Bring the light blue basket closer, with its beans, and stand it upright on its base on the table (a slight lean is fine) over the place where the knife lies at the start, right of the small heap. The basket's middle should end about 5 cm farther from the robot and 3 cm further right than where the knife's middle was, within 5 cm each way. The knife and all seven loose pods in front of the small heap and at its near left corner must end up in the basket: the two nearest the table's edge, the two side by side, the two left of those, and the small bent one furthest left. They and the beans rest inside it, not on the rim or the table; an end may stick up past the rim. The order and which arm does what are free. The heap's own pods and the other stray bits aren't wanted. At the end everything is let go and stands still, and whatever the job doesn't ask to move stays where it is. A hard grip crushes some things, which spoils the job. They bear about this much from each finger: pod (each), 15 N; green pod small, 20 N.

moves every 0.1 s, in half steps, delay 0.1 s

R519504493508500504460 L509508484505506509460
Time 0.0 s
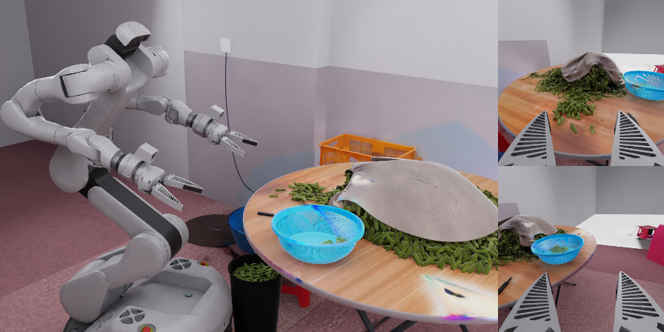C521 R459669621588535469466503406120e315621693 L502669742588535468465502406118e350619799

R538508487513502508460 L517516471510512516460
R558506479519502510460 L526512455511518519460
R569504473522502514483 L532512446512520523477
R555494481515502507493e614630449 L526500459509514514487e623614512
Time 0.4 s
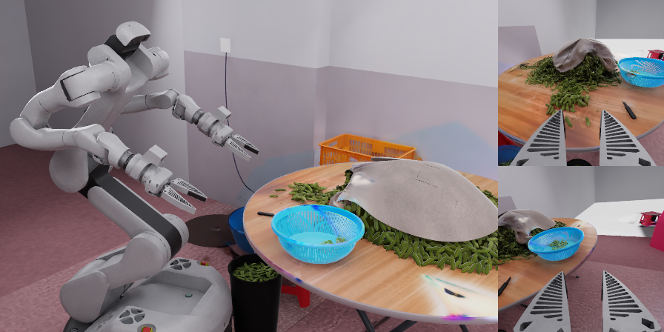C521 R466673619585545472464510407061e325637689 L504674736580549464457503410059e361632802

R561492481517502507500e660628437 L527500457512516515500e667618505
R569500478521502512500 L528512452511522513500
R553490483513500506500e616576391 L527500467506516506500e640522561
R525488487e541532418 L518492490506504506500e605474582
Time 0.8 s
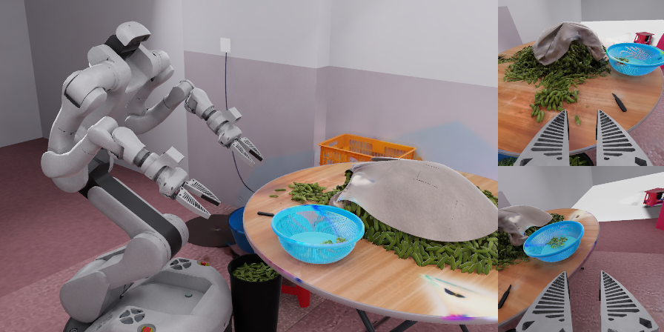C521 R476674616581554478462520410057e350660676 L508677728569559458446503416051e388650805

R511494488e511514441 L508498504506498506500e595456588
R532506482509502507500 L512510487514506516500e674452585
R557510476520502514500 L522518471519516525500e742428584
R550506467517504511500e570510363 L524512479519514523500e724416576
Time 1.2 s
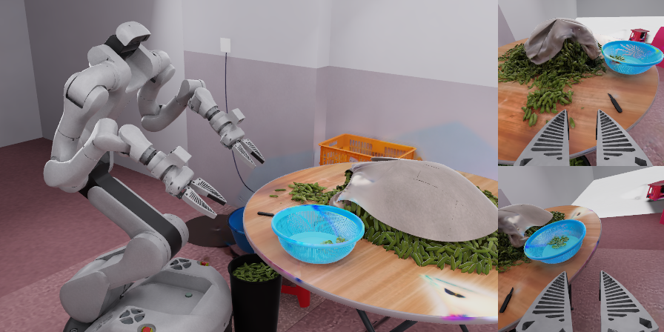C521 R480675615579558481462523410057e357664660 L509678723565562457443502418051e403647814

R562504459520504514500e504458272 L531516479525518529500e758368574
R573508455523504517500e476400222 L536522477529522534500e777322557
R549514457517504517500e477400279 L542518498529514528500e722328540
R550518450516506522500e521400321 L558518507531500523500e708302511
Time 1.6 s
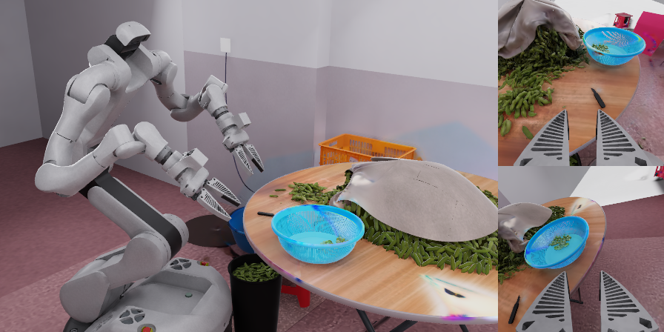C521 R491676613576565489460533414057e361660631 L507682712548574452432497427051e434634822

R561514451517506519500 L565514492525490517500e681310472
R549496459509504507500 L561492493515490505500e613366471
R552492467511504507500e549444434 L562488476513480506500e617354448
R561506481522502514500e565430426 L563488461513472508500
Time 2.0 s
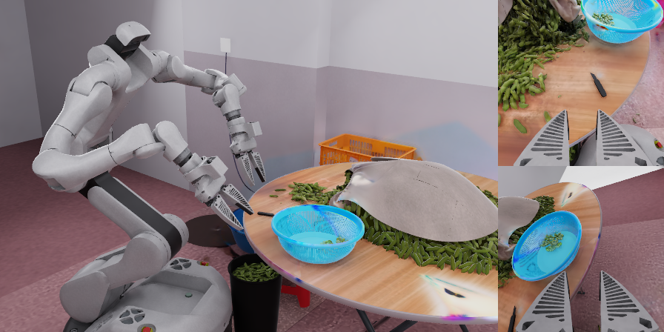C521 R500680607567574496454538420057e368646607 L509691709535587464433497426051e464607819

R547488460509506507500 L551482459508476506500e620340409
R531474468 L555478476509476501500e598354419
R538498487512502504500e538460470 L557488469515468507500e612328371
R555508481521502512500e572452464 L559498458519462510500e612324331
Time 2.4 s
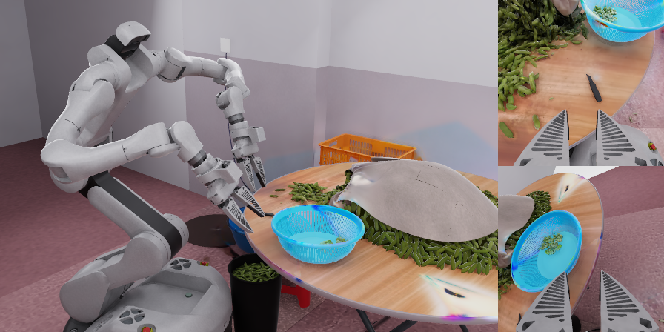C521 R508682605562579503451542424057e378638598 L508693702530590468437493423051e479593808

R555480457511504507500 L563496469519464506500e590342341
R553472471510502503500 L572496475522466503500e571360339
R544492487513502506500e560476489 L572490468519470500500e546394354
R543490489512502504500e554470490 L555474447508484497500
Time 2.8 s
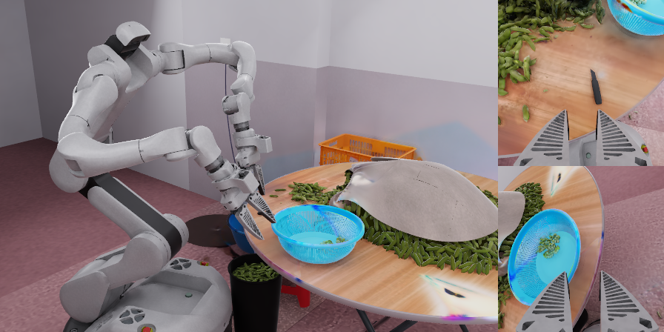C521 R516685601555583510446545429057e390632595 L511698696525596484454497411051e492576787

R541478479509502501500 L509500461506492504500
R528484490506500500500 L502508480504494505500
R521492499506500500500 L497510484504494505500e500474453
R515498501505500502500e517474488 L497510486504494505500e499466449
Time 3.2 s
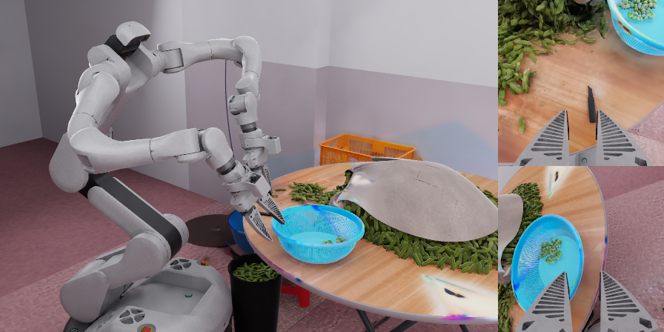C521 R522683597554583514444548433057e398629594 L515698690523597489461499408051e495570773

R513498502505498502500e514468485 L507496478501496502500
R520480484504502499500 L504498482
R518486490 L500504487501496502500e495476462
R513496500503500501500 L497506486501494504500e495472455
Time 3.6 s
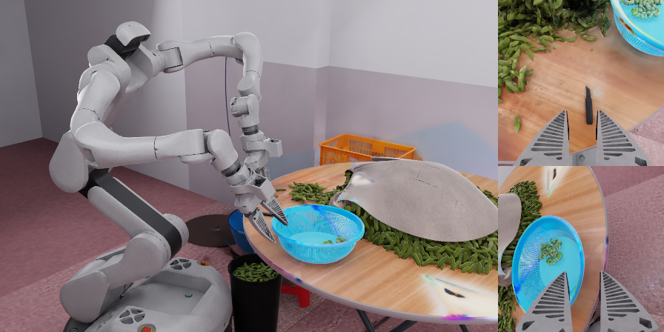C521 R524684597552584517443549435057e401625592 L515699688521597491464500407051e495566765

R511500502503500503500e514480493 L506496481503496501500
R508498504e507476489 L502500489
R514480491 L499502496
R507488495 L496502499e497492491
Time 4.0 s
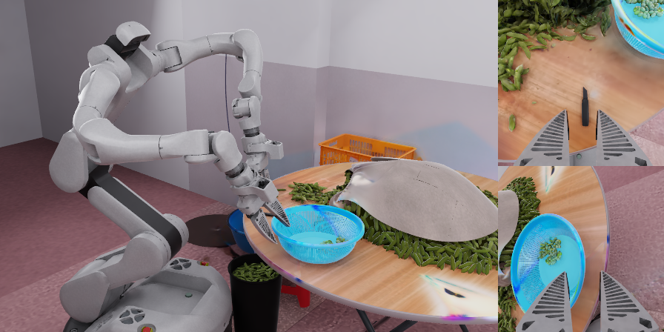C521 R525685597550584518442549435057e404623592 L516699685521598493466500406051e494563760

R503496501 L496502499e497490491
R503498501
hold
hold
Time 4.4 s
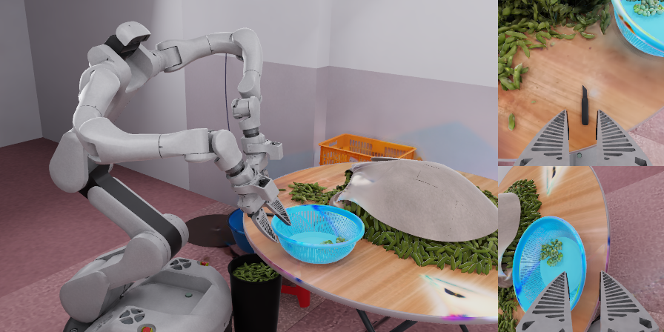C521 R526684597551584518442549435057e404622592 L515699685520598493466501406051e494563758

hold
hold
R503502501502500499493 L502502499500500500485
R505506502502500499493 L502506499500500500485
R505510502 L502508499500500500494
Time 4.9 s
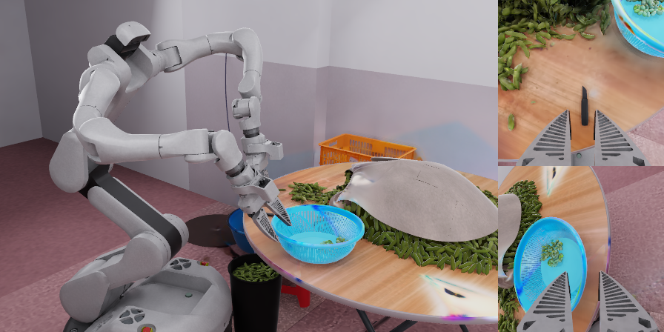C521 R526684597551584519442550436052e404622592 L515699685520598493466500406039e494562758

R507512502 L501508497
R506512500e502488495 L501510497e497492484
R505512502e502486493 L502510499e496492482
R514496491 L505504496
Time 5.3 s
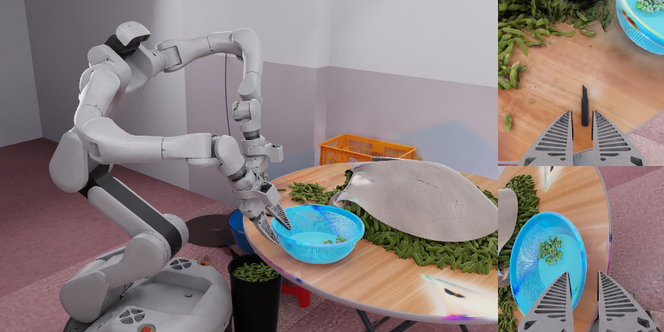C521 R527687598550584520442550436050e405622592 L515702685520598493466500406035e494562756

R511502496 L503506497
R508510497 L501508497
R506512498 L501510497
R506512500 L502510499
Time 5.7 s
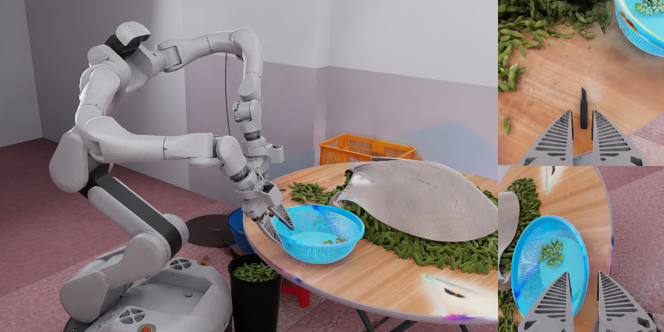C521 R529688598551584520442551436050e406622592 L516702684520598493466500406035e494562755

R506512500 L502510499
R506510500e504492499 L501510497
R506510498e503492497 L501510497
R510500492 L504510499
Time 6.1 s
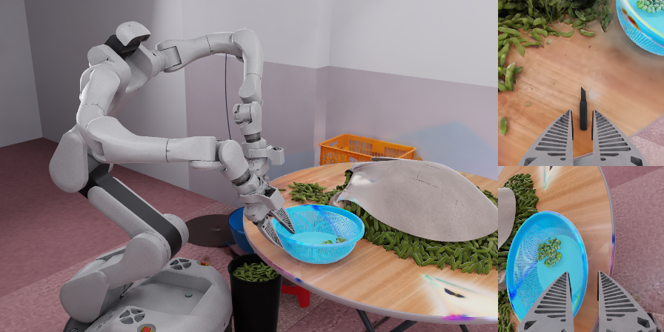C521 R530691599551584520442550436050e407622592 L516704684520598493466500406035e494563754

R509506497 L504510499
R508512499 L504510499
R508510497 L504510499500500500500
R506510498 L504510499
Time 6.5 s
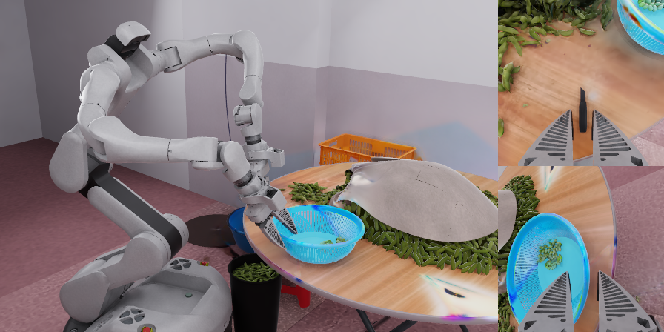C521 R531692599551584520442551436050e408622593 L516705684520598493467500406035e494564753

R506512500 L502510499
R506512500 L501510497
R508512497 L504510499
R508512497 L504510499
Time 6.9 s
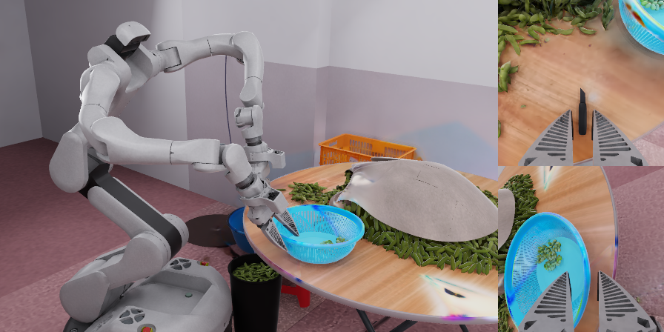C521 R533693599551584520442551436050e409622594 L517707683519598493467500406035e494565753

R506512500 L502510499
R504508499 L500506500
R501504497 L500508500
L502510499
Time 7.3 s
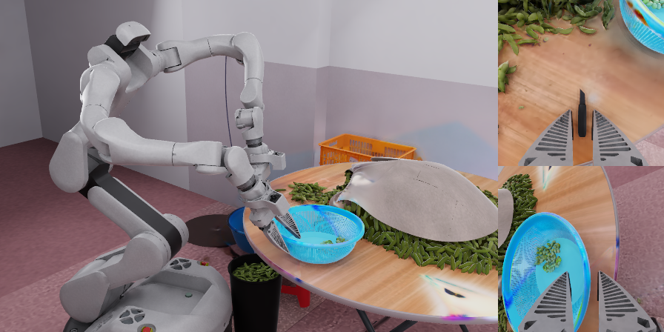C521 R534695599551584519442551436050e410623594 L517708683519598493467500406035e495566752

L500510500
L500508500
L503506501
L503504501
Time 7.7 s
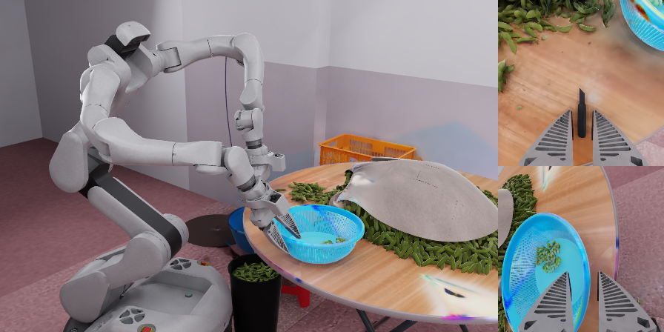C521 R534695599551584519442550436050e410623594 L517709683519598493467500406035e495567752

L502504499
L502504499
L502504499
Re498492494 L503504501
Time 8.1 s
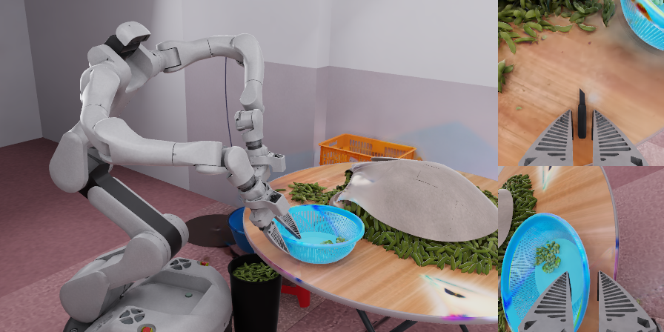C521 R534695599551584519442550436050e410623594 L517710683519598493467500406035e495567752

Re498490494 L501504502
R500500500500500500500 L500500500
R500500500
L500498500
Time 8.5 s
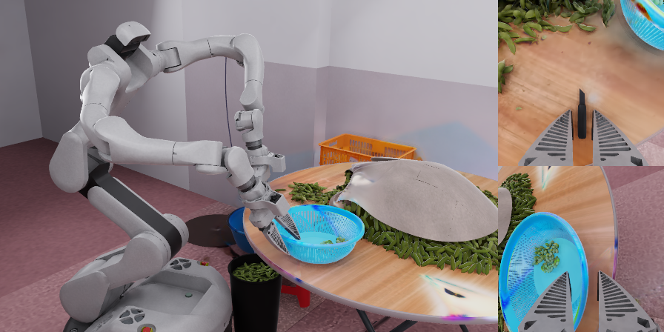C521 R533696599551584519442550435050e410622594 L517710683519598493467500406035e495567752

L498498501
R498504505 L498496501
R497504503 L499496503
hold
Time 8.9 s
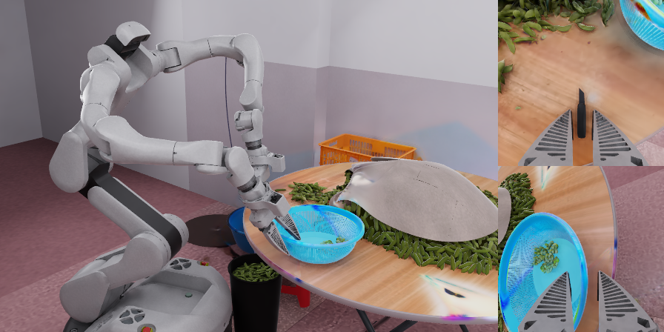C521 R534696598551584519442549435050e411622594 L517709683519598493467500406035e495567752

hold
R499500503500500500460 L498498501500500500473
R498500501499500498460 L498498501500500500473
R499500498500500500472 L501498502500500500489
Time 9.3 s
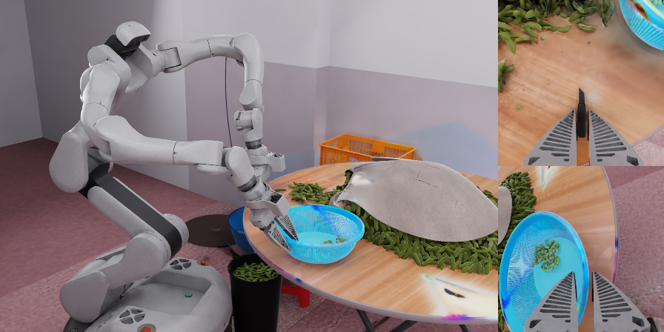C521 R533695599551584519442550435023e411622594 L517709683519598493467500406016e495567752

R499504496500502500485
R500502500500500500485
R500500500500500500485
L502470499500504500504
L504440499499510498500
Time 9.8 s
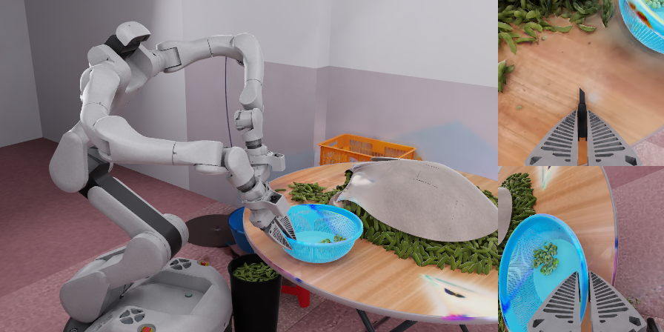C521 R533695599551584519442550435017e410622594 L517708683520598493466500406013e495566752

L503448497499508498500
L507448495499506498500
L507436495497508499500
L513426493497510499500
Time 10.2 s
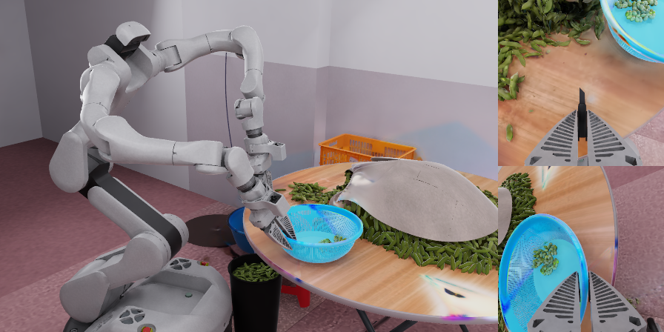C521 R533696599551584519442550435017e410622594 L518697683521597491460500408013e493560755

L507450495499506498500
R496488501 L511450494499506498500
R494480500 L509444495497508499500
R496476499 L513442493497508499500
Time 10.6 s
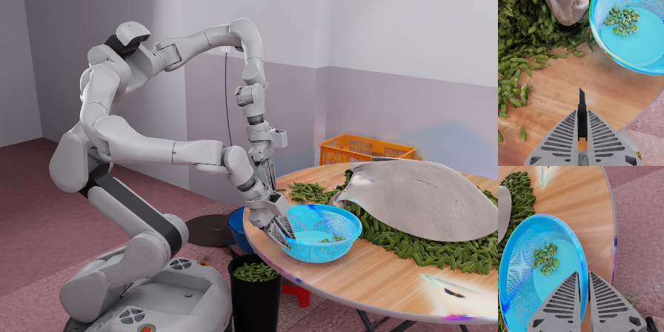C521 R532695599550584519442549435017e410621593 L520686682522597490455501411013e491553758

R497476499 L511452494498506501500e484466502
R502480499 L506468494e485472495
R492472501 L508456493499506498500
R482460504 L510442492499510498500
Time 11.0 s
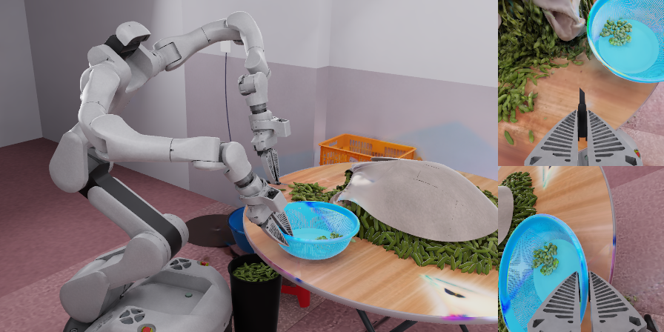C521 R531692599550584519442549435017e408620592 L523677682522597488451500413013e488547760

R487474500 L506458494497506499500
R497494497 L502484495
R501498497 L497498497
L497500497
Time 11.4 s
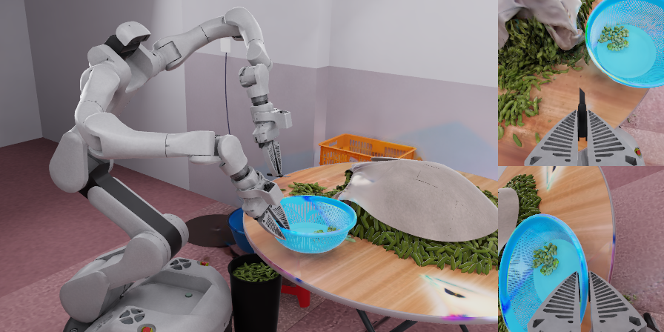C521 R529688600551584519442549435017e404619590 L524671681523596487448501414013e486544761

L497498497
L496498495
R502496499 L497500497
L495500498
hold
R478500521500498500490
R455500541500496500490
R456506532
R465508538498496501490 Le492488488
R468504554498494501490 Le491486486
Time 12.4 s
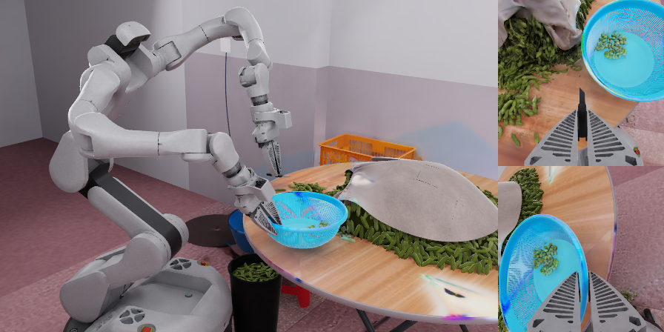C521 R522687606551584520444550434017e398618589 L523671681522597486448500414013e486544761

R464506566501492502490 L504496501
R475504545 L503500501
R482504546498496501490 L497514492503502501500
R485504560 L493524481503506501500
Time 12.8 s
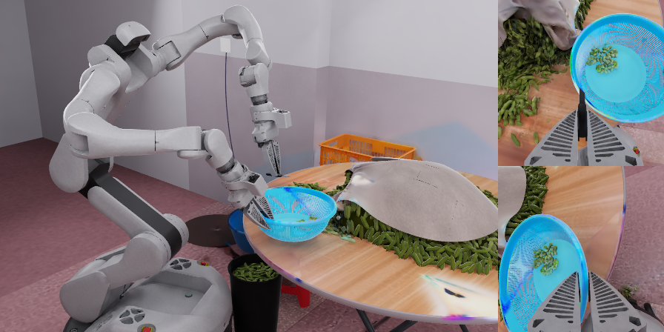C521 R517688617549584522446550432017e393618588 L524671680523596487448500415013e485543759

R485504573500494500490 L487530475501510504500
R488504551 L491522482501508502500
R489504553500496500490 L493530479503510503500
R487506564500496500490 L492542471503514503500
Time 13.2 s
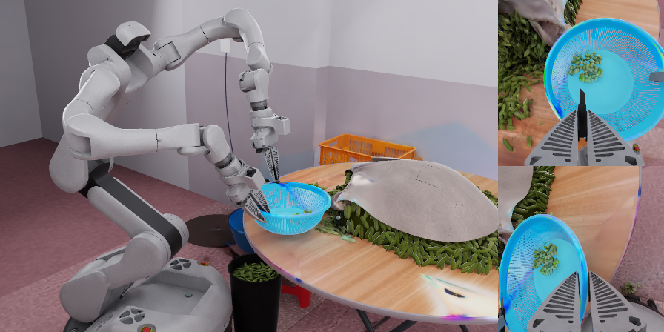C521 R515688629549584524448550430017e392620588 L522676676520597486444500417013e486545754

R486506575500494500490 L487552469503514503500
R489506553 L488538479503510503500
R492518539498496501490 L493548486503506501500
R493530534498496501490 L495564487
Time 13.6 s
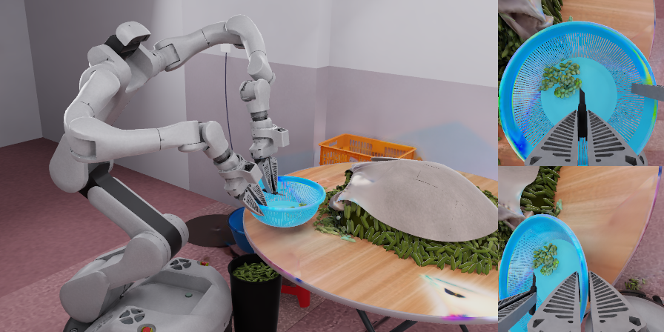C521 R513688641549584525450550429017e393622589 L520684671517598487438500422013e488551747

R490532533 L493566487501502502500
R493526517e502498499 L498568494e517554488
R498524507e501494497 L502574499e519558493
R509506495 L498568507
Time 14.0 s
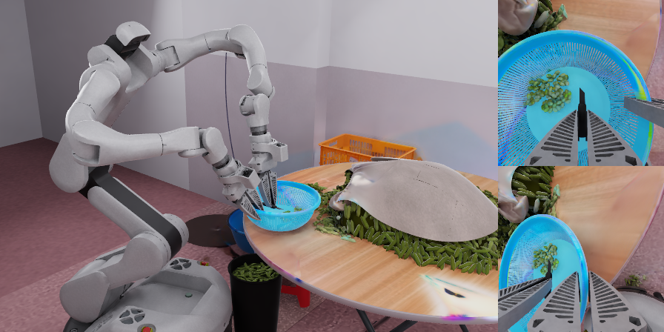C521 R511695647547584526451550429017e393624590 L519696668516598486437500423013e491559743

R504504494497498499535 L499558504
R503502497497498499535 L503556501
R501502497497498499528 L501536502502502499517
R500502500498498501505 L501514502502502499517
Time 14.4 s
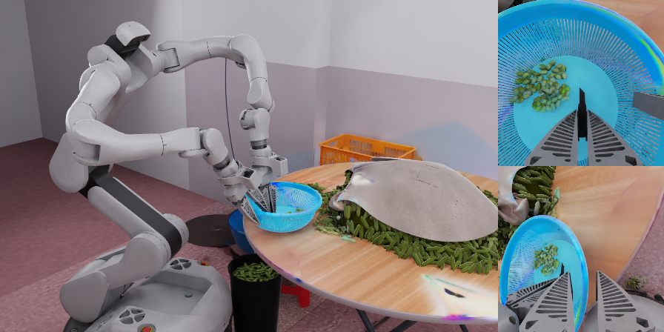C521 R512695646548584526451550429047e393623590 L519707669516598487437500422015e493567742

R485478493 L506478511500500500511
R469452485e474458480 L508452523499498503500
R458428470e457442473 L517436547500496506500e504464560
R454416459 L523430566501494508500e503464573
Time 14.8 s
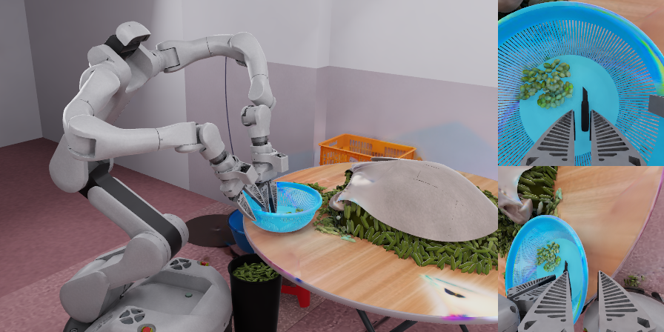C521 R508689645547584526451550428050e390618588 L519702672514598487438498422027e493564746

R450416450 L524436581501492508500
R448420444 L524436581498492507500
R461442455 L520446569500494506500
R477464470 L514456550499496504500
